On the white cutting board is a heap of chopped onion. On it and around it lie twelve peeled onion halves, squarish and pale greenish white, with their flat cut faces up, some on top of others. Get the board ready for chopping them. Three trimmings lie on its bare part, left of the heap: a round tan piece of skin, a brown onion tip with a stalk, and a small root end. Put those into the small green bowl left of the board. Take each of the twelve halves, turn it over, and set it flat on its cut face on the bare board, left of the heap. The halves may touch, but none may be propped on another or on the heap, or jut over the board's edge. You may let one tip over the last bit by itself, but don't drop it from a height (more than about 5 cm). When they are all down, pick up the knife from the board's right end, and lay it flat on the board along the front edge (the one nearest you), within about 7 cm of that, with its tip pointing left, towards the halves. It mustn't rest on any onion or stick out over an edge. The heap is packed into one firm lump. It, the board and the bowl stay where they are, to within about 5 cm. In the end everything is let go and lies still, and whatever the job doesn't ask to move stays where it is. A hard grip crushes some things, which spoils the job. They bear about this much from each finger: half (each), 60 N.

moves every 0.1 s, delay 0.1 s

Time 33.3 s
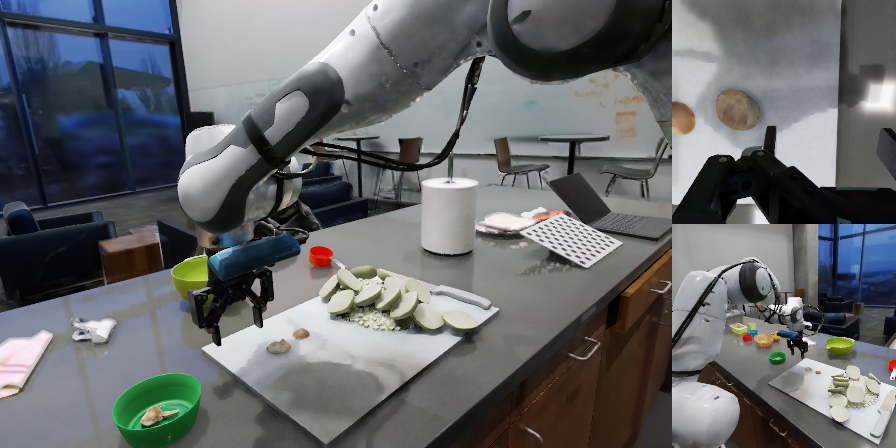C514 R457589408501600501420502440076e552478351

R517502514498519501500
R514502512499518501500
R513502512499518501500
R508501507499514501500
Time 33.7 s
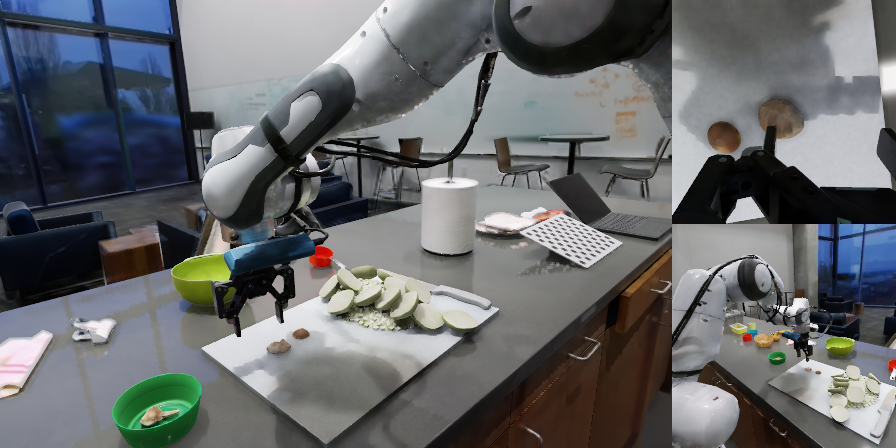C514 R463590414502600501411502454076e554476352

R507500506499512502500
R505500505499511502500
R505500505499511501500
R504500505499510501500
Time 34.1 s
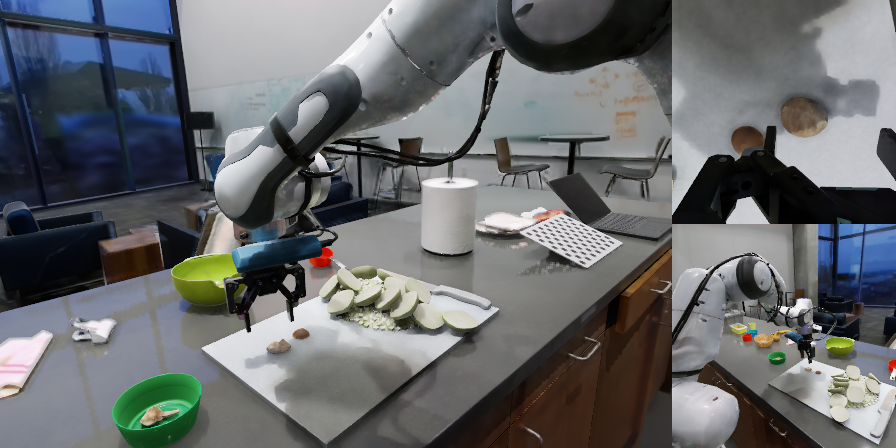C514 R467590417501600501407502462076e555476352

R502500505499509501500
R501500504499508501500
R501500504499508501500
R501499503499508501500
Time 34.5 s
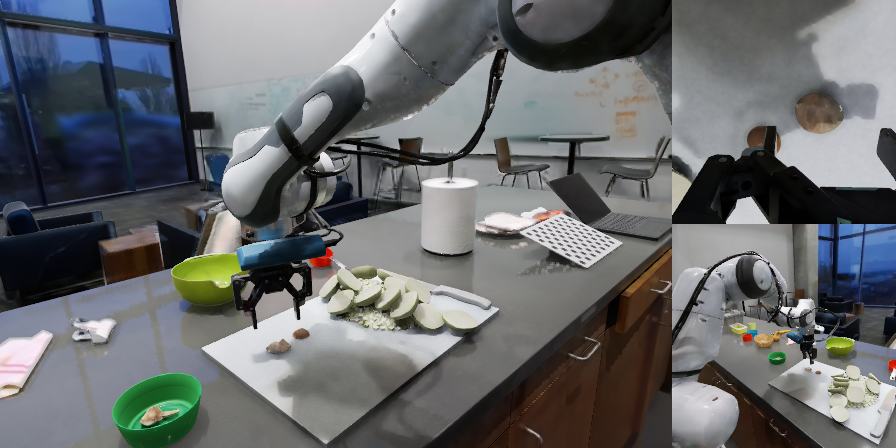C514 R469590419502600501405502468076e556475353

R499499501498507502500
R497499499498505502500
R495499498499504501500
R495499498499503501500
